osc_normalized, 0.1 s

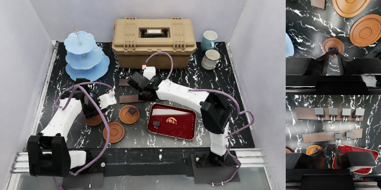R 310 3 95, 57 -4 -82, -5 -100 1, 31. L 242 264 77, 23 -30 -93, -95 -28 -15, 31. Camera -164 50 946, 49 -3 -87, -5 -100 0

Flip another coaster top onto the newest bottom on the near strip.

[0.018, 0.008, -0.033, 0.001, 0.005, 0.011, 0.56, 0.003, -0.027, 0.011, -0.054, -0.006, 0.062, 0.56]
